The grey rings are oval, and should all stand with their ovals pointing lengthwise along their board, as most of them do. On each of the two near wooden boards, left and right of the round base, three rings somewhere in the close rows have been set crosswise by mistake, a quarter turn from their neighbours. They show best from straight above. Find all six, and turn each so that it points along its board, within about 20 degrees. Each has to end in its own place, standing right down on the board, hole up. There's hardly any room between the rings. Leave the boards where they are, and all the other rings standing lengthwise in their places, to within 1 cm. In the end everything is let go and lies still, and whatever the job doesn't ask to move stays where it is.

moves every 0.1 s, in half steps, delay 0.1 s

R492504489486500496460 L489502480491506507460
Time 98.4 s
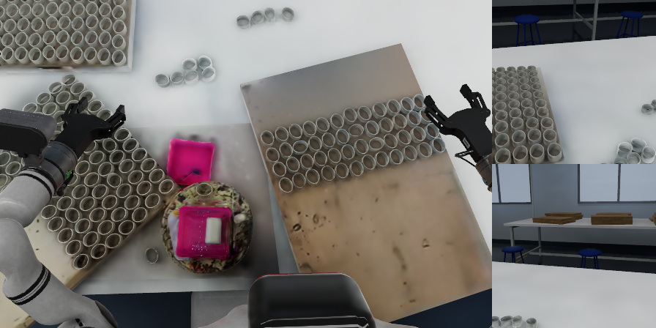C576 R592688332471528591595500531066e590678213 L432689327519558579598498478066e436676228

R481510479473500492460 L479504461482514512460
R474514468462500482460 L466502444473518516460
R471516461454500481465e578472534 L459502433469522520465
R466514459451496477476e592462574 L452502426466526525476
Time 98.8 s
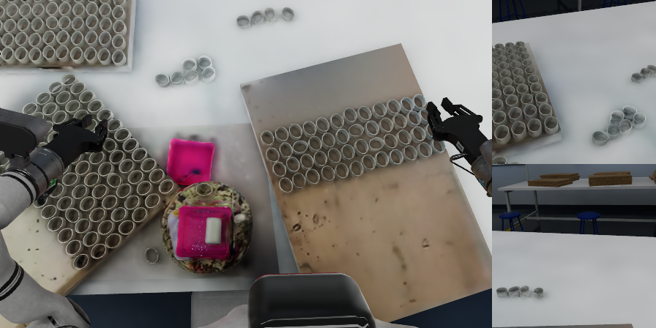C576 R587691327473549583596504528015e596676216 L428690317522571567595501468017e426670230

R470516453447496474492 L449502420464526527491
R464512452443496476500 L450502416462528527500
R462510452443496476500 L448502416462528527500e426414493
R462506452445496476500 L448502416462528525500e433412486
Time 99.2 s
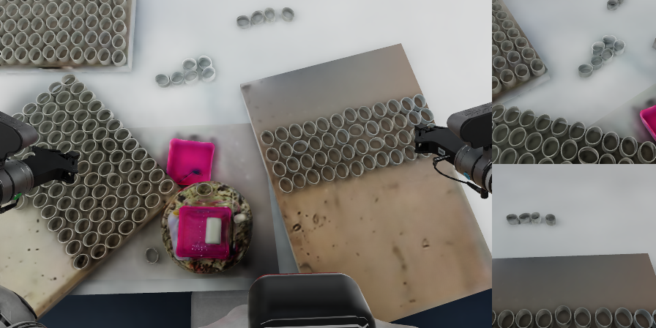C576 R579696316481581555596504527000e609666238 L419692301519589542586506449000e411657233

R459506450447496478500 L444500415462526527500
R458506454450496481500e469426613 L449500422464524525500
R458506455452496483500e467430590 L457500431469522522500e470438498
R471504463460498486500 L464500440473518518500e473442490
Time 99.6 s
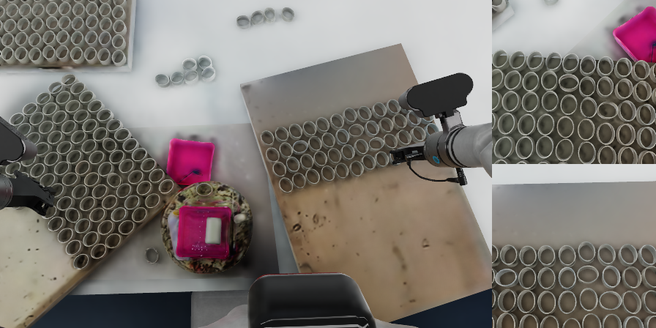C576 R571699305493598519596501527000e605653264 L410693284508599514574503432000e402644232

R470502467465498489500 L463498446475516517500
R481502479481500493500 L478498471487510508500
R491498495 L493498493
hold
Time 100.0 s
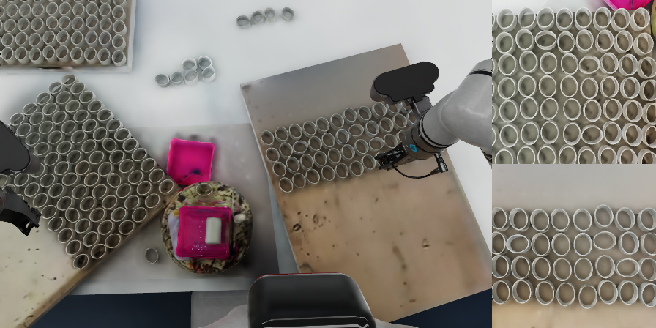C576 R567699300500600500596500527000e599647273 L405693275500600500567500426000e399637231

hold
hold
R505510509500480500500 L504512499500480500500
R511518520500462500500 L507522497500462500500
R520526529500452500500 L513534496500450500500
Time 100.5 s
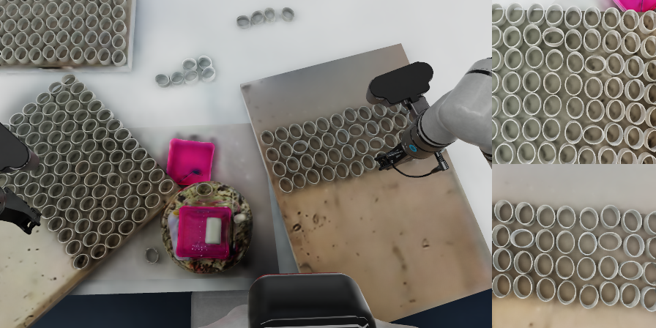C576 R567701301500600500593500538000e600646273 L405695275500600500574500433000e399637231

R524530532500444500500e539466496 L515540496500442500500e499508478
R527534536502438500500e539462496 L517548494500434500500e498506473
R532532543502432500500 L511546492500430500500
R532536543500430500500 L515550492500428500500
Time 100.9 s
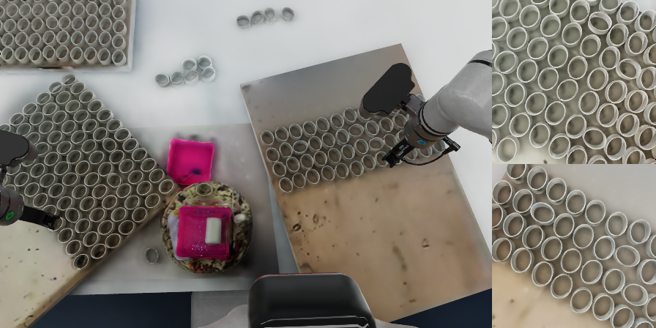C576 R571707308500600500566500575000e605641273 L407703275500600500596500473000e400641227

R528538544500428500500 L520552491500424498500
R526536544502430500500 L522552491500426498500e511528481
R526534544502430500500 L519552493500428498500e511522481
R526532542502434500500 L515546494500434500500
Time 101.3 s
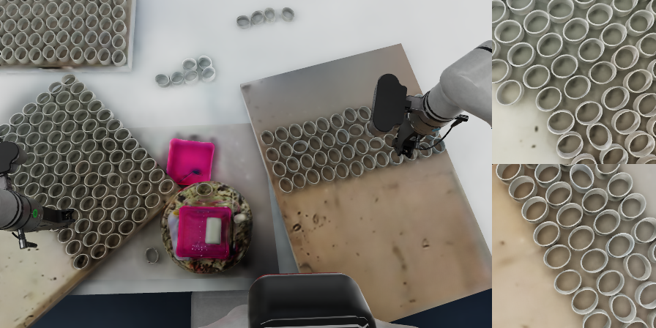C576 R577715316500600499516501599000e605639273 L411713273500600500596500529000e403648224

R523530540502440500500 L515544494500438500500
R516526531502450500500 L515538494500448498500
R510522526500456500500 L515532494500454498500
R504512515500478500500 L508518497500476500500
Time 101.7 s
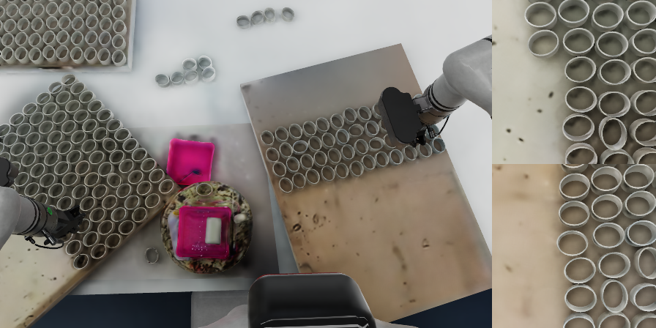C576 R582721323500600500474500596000e603638275 L413721272500600500574500567000e406654222

R497504508 L506506499e498496498
R496500501 Le494492499
hold
hold
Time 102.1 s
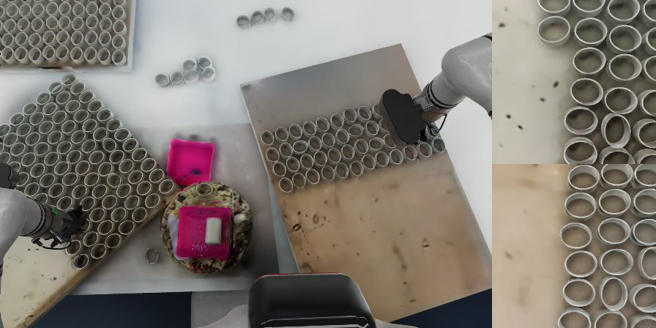C576 R582722324500600500468500595000e602638276 L414722272500600500570500571000e407655222

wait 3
R481506493 L488506514
R460512486 L474512529
R449522478500500502500 L466518540
R451526479498502502500 L468522540500502500500
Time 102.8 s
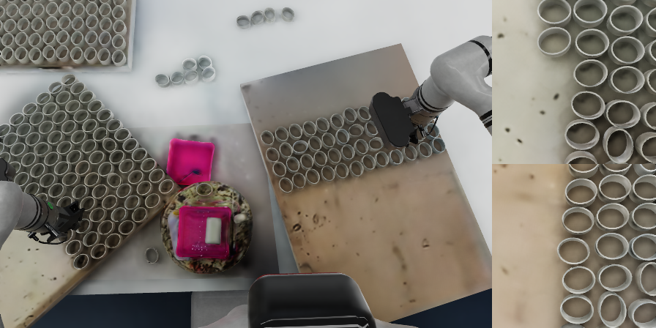C576 R577723323500600501469499595000e601639276 L410724275500600500570500571000e407654224

R466528485 L480522529
R479524493 L489520519
R492522497 L497520508
R498522498 L502520502
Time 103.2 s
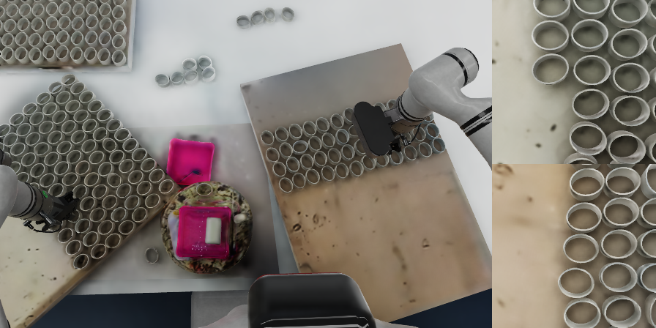C576 R571728320500600500470500595000e599642276 L406728280500600500571500571000e407654228

R500522498 L502520500
R500520498 L500520500
R500514498500500500514 L500514500500500500514
R500510498500500498506 L502510500500500500506
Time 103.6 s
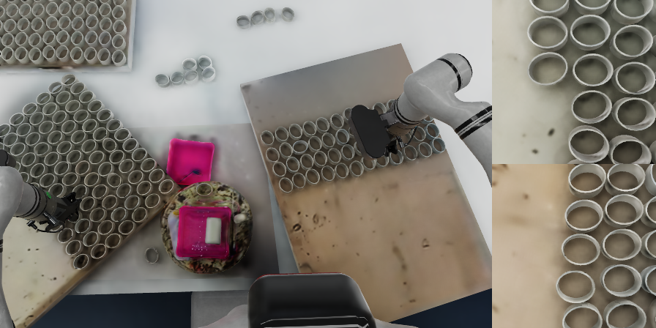C576 R570732320500600500470500595001e598644275 L406732280500600500571500571001e408655227

R500506498500500500505 L502506498500500500506
R500504498 L502504498
hold
hold
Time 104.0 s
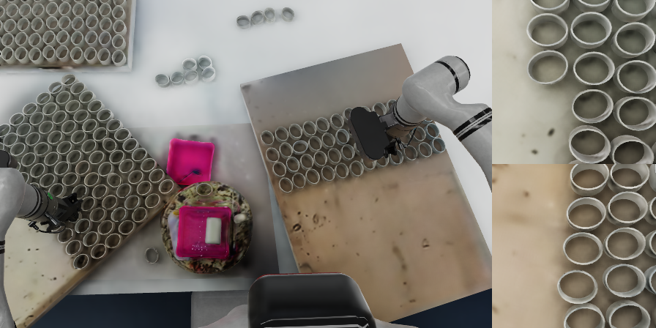C576 R571733320500600500470500595004e597645275 L406733280500600500571500571005e408655227

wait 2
R500502500500528500509 L500502502500528500509
R500502500500556500509 L498502502500554500509
R498502498500574498507 L496500499500574500507
R499502496498586500506 L494500497498588500507
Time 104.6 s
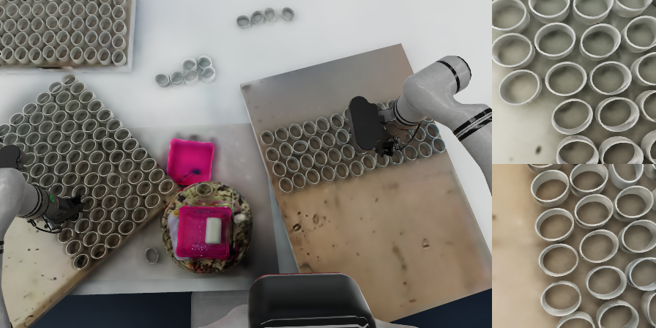C576 R571733320500600500499500600006e597646275 L407733281500600501588500548006e407654227

R499502496500594500506 L493498495498596500507
R503502496500600500506 L490498497500600502507
R500502498498596500506 L492498501502596502507
R500502498498592500506 L493498503500592500507
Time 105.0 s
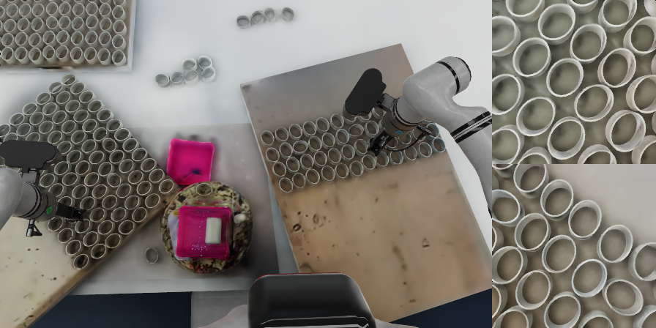C576 R570733320500600500565500576006e596648274 L407733280501600500597499476006e404649227

R498502498500578500506 L494498501500578502507
R501502496500566500506 L496498501500566502507e498496502
R501502496498540500493 L498498502500542500494e500500500
R498502498498518500493 L500500502500518500494
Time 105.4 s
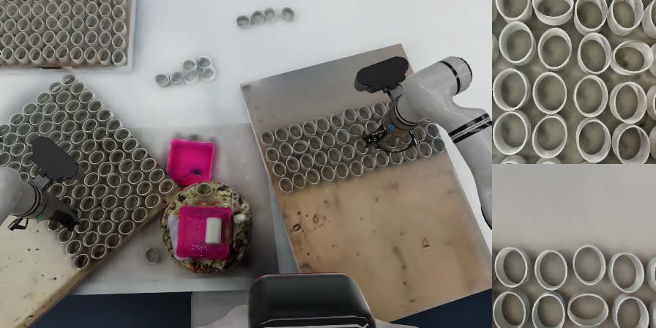C576 R571733320500600500595500531004e595650273 L406733280500600500571500429005e403647228

R498500500500508498500 L500500502500506500500
hold
hold
L500500500
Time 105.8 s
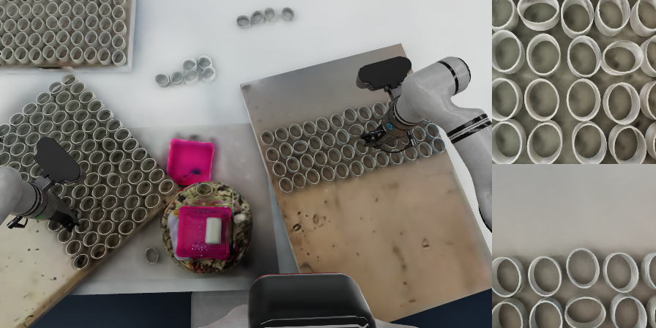C576 R570733320500600500597500525000e594650273 L406733280500600500567500426000e403647228

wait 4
R500480502 L500480500
R500460502 L500460500
R501464504502482502500 L500466502500482500500
R503478505502464500500 L500482502500464500500
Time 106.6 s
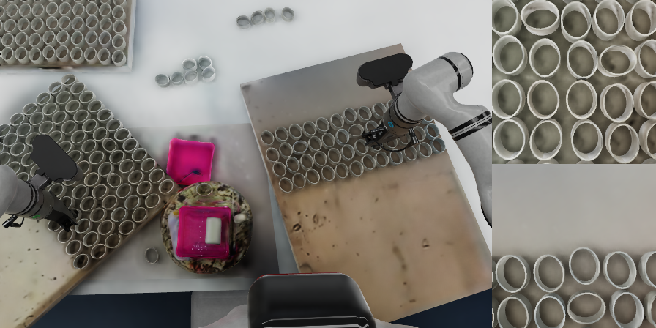C576 R570730320500600500597500526000e594649274 L406730280500600500567500426000e402645228

R504486503500450500500 L508488503500450500500
R503486505500442500500 L514486504500442500500
R503484510500436500500 L523488509500438500500
R502484514500430500500 L529488512500432500500
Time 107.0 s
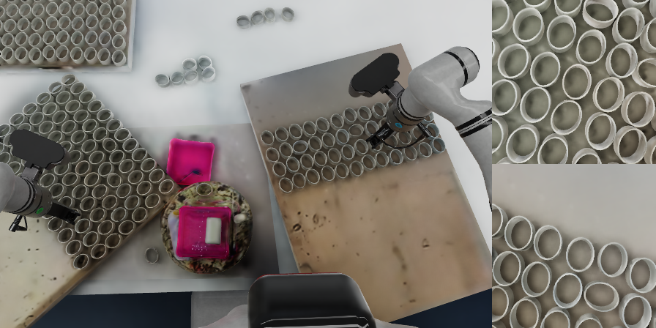C576 R570726320500600500577500563000e596646275 L407726281500600499592500460000e403646229

R501484520502428500500 L542490518500428500500
R503486523502426500500 L549490521500426500500
R502490525500428500500 L561492527502430498500
R502490529500428500500 L565494528502432498500e541540538
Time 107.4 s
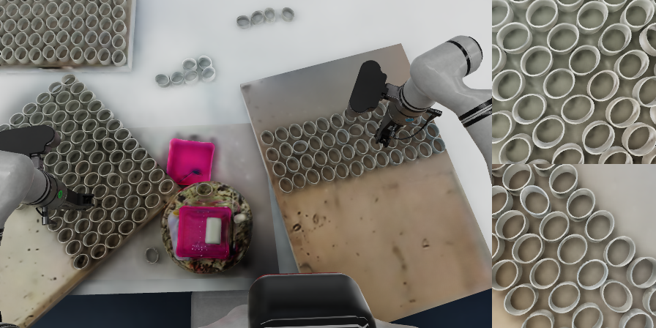C576 R571724323500600500532500595000e595642277 L415723284500600499599500515000e406650234

R500492530502434500500 L569496528500436500500e544538545
R500492530502440500500 L573500529500440500500
R500496528502448500500 L567500528500450498500
R498496526502456502500 L559500523500458498500
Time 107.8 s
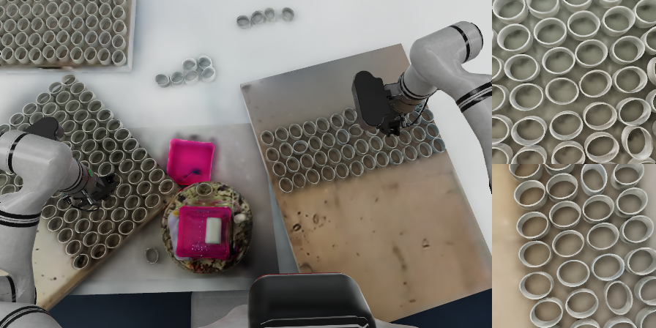C576 R571722329500600500484500599000e592638280 L428722290499600500581501559000e414656242

R498498514500478502500 L534500513500478500500
R497498506 L516500504
hold
Le494494499
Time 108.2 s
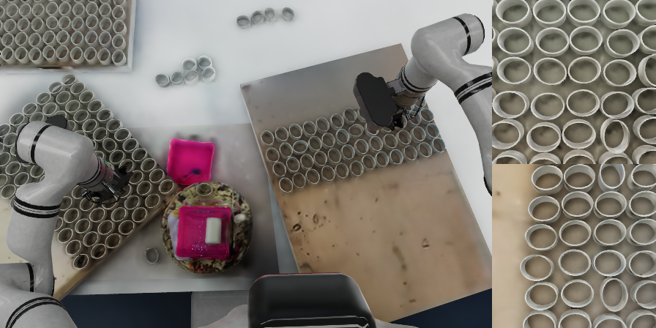C576 R571722331500600500470500595000e589636282 L433722292500600500572500570000e418658246

Le494494499
hold
hold
hold
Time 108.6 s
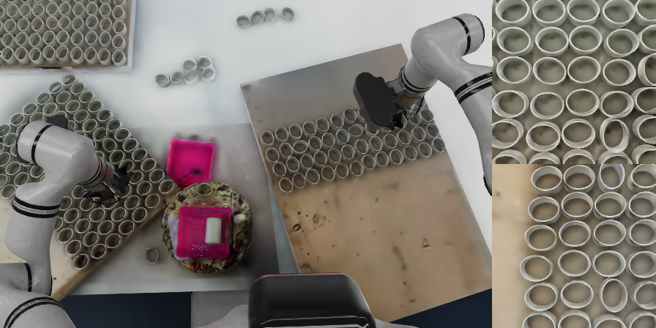C576 R571722331500600500470500595000e589636282 L434722292500600500572500570000e418658246

hold
R481506493 L488506514
R460512486 L476512527
R450520483 L467518532
R454526481 L467520532
R468526487 L476520523
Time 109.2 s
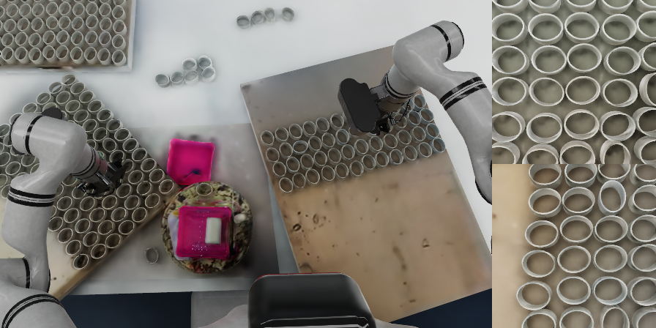C576 R563725329499600500470500595000e587638282 L429725297500600500572500569000e417656247

R481526493 L486520514
R496524497 L493520503
R500522498 L500522500
R502520498 L500522498
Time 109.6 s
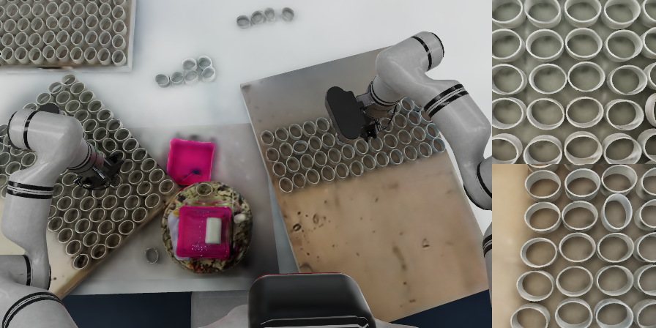C576 R559729328499600500469499595000e584641281 L427729300499600500572500570000e418656248

R504520499 L501520496
R502516498500502500514 L499516496500498500514
R502510498500502500506 L499512496500498500506
R504506499500500498505 L498508498498498500506
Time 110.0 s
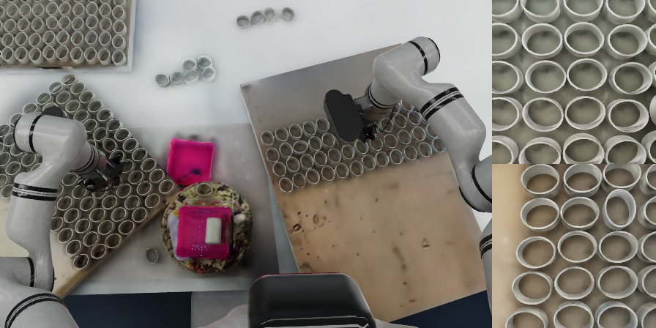C576 R559732328499600500470499595003e584642281 L427732300500600500572500570004e418657248

R504504499 L500506498
R502502498
hold
hold
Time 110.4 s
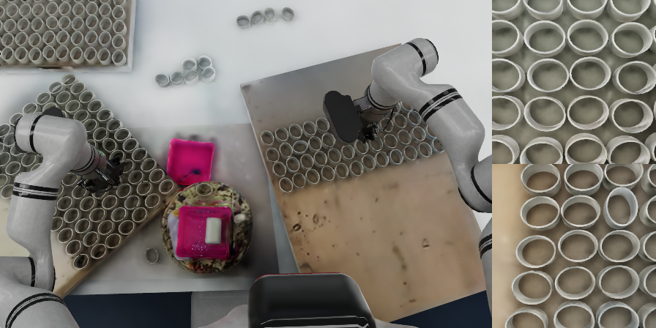C576 R560733328500600501470499595004e583642281 L427733299500600500571500570005e418657248

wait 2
R500502498500528500509 L498500500500528500508
R500502498500556502509 L498500500500554500508
R500500498498574502507 L496498499500574500507
R498500498498588500506 L494498499500588500507
R496500497498596500506 L494498499500596500507
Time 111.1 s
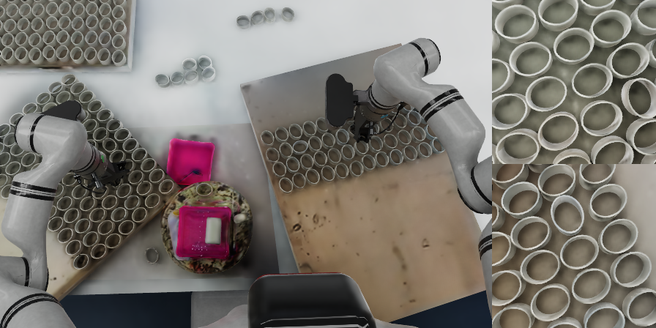C576 R560733328500600500515500599006e583643281 L427733299500600500595500532006e416655248

R494500499500598502506 L494498501500600500507
R496500501500596500506 L494498501500596500507
R500502500500594500506 L494498501500592500507
R500500498500578500506 L494498501502578500507
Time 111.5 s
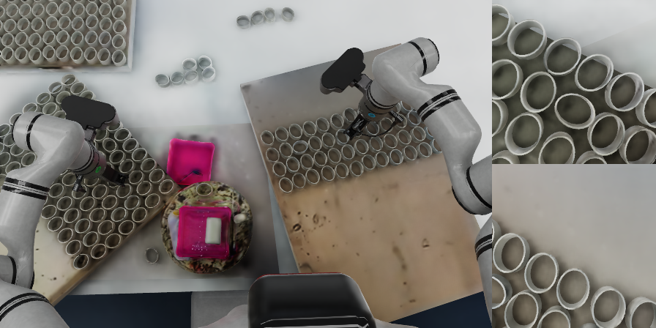C576 R560733328500600500578500563006e582644280 L427733299500600500591499459006e413651248

R500500498500564500506 L494498501502566500507e496496499
R500500498500540500493 L496498499500540500493e500500500
R498500500500518500493 L500500498500516500493
R498500500500508500500 L500500498500506500500
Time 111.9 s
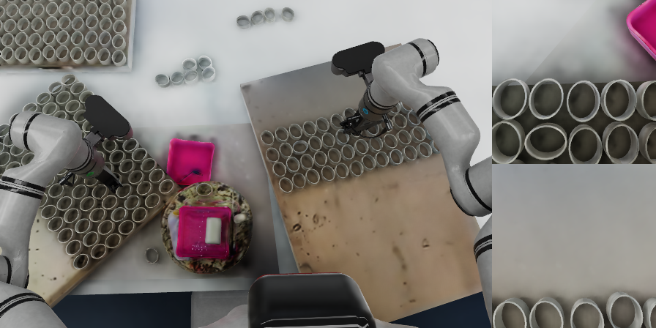C576 R560733327500600500596500528001e582645280 L426733300500600500568500427002e412649248

hold
hold
R500500500 L500500500
hold
hold
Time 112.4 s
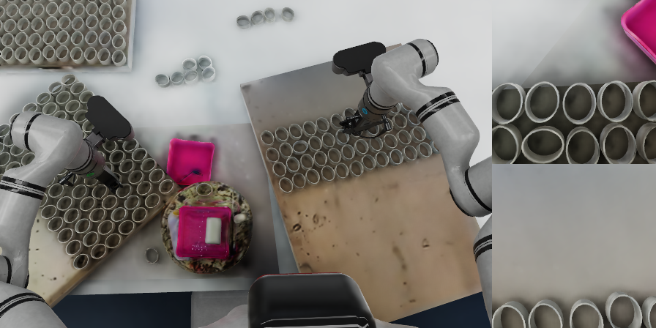C576 R560733327500600500597500525000e582645280 L427733300500600500567500426000e412649248

hold
R502480500 L500480500
R500460500 L500460500
R502464502500482500500 L499464504502482500500
R499480504500462500500 L497480504500464500500
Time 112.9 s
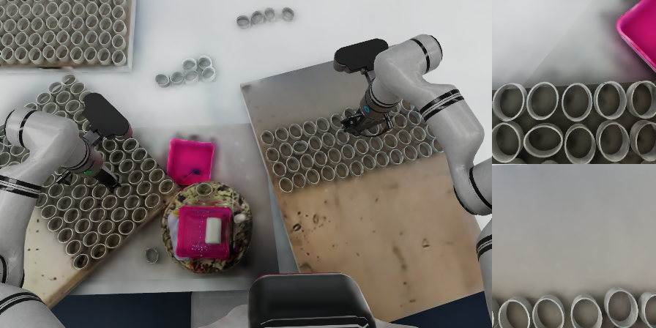C576 R560729327500600500596500528000e583644280 L427729299501600500569500428000e412648249

R496486501500448500500 L499488504500450500500
R492484501500442500500 L501486506500440500500
R486484498502434500500 L507486509500434500500
R480484497502428500500 L506488513500430500500
